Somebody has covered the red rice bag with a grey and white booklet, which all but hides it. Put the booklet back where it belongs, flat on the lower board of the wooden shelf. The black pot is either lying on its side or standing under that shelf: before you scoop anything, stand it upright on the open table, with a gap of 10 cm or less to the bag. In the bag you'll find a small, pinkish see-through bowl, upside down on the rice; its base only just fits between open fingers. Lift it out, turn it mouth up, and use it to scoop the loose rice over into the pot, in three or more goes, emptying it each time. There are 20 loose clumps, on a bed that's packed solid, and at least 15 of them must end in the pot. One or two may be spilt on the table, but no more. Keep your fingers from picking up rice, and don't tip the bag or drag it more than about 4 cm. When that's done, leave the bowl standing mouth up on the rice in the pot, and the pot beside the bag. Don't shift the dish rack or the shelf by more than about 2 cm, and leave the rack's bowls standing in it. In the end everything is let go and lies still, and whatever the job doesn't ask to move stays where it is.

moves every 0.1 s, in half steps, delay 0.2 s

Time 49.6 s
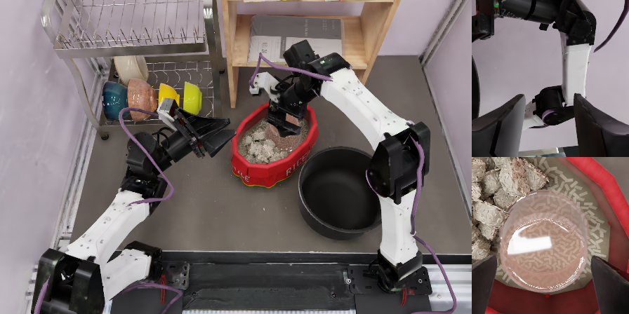C561 R523703389451587512518497598084 L491662360580489560488401497040

R502534503490504499500
R501522502493502500500
R501522502
R501520502
R501520502
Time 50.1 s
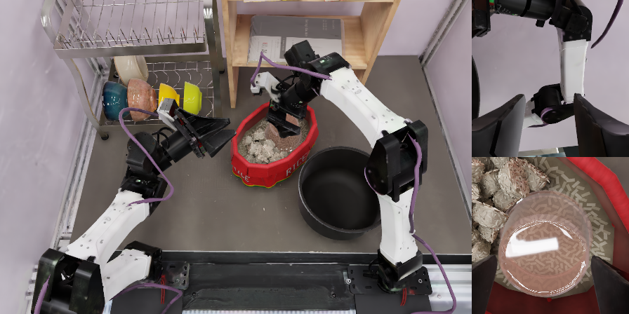C561 R523705389450586509520501598084 L491662360580489560488401497040

R501518502
R501520502
R500502500
R502488499499500494500
R502478499503500493500
R501468502509500495500
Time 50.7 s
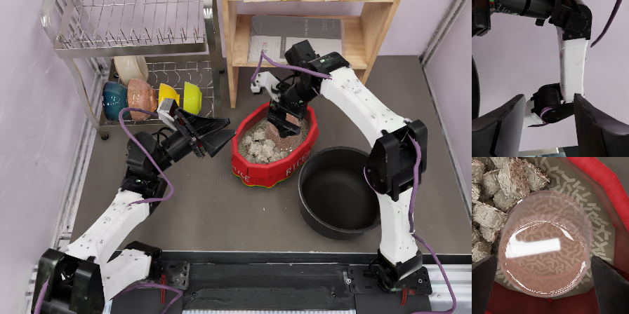C561 R523705389450586508520503598084 L491662360580489560488401497040

R502468499516500495500
R502468499523500496500
R501474497525500495500
R502478499527500495500
R500484500524500497500
